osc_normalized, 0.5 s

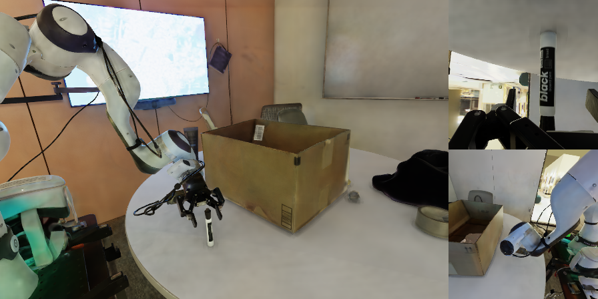R 469 -47 73, -13 -87 -47, 99 -13 -5, 76. Camera 231 -545 462, 50 81 -30, 84 -54 -6

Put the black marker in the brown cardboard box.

[-0.002, -0.024, -0.003, 0.000, 0.000, 0.000, -0.73]
